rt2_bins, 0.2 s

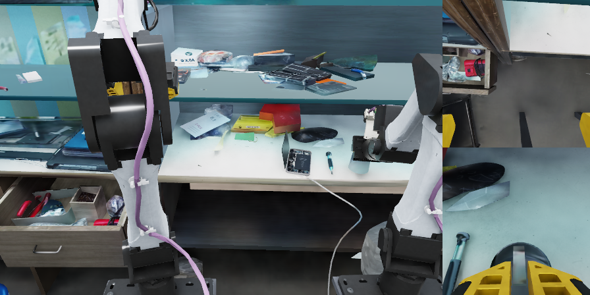R 404 -313 73, 86 -18 -48, -20 -98 0, 8. L 274 263 288, 45 -1 -89, 1 -100 1, 93. Camera -370 113 510, 88 -2 -48, -2 -100 0

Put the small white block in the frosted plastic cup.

0 128 128 128 128 128 128 195 128 128 128 128 128 128 0
